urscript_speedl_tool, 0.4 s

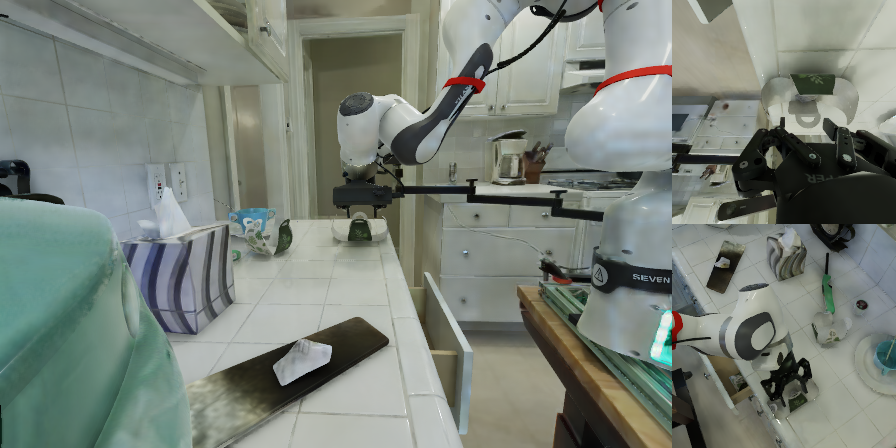R 69 170 898, 8 78 63, -99 1 11, 70. Camera 450, -1 21 98, 100 2 0

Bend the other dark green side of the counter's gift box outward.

speedl(in_tool([0.008, 0.001, 0.027, 0.00, 0.02, 0.01]), a=5)
rq_move(56)
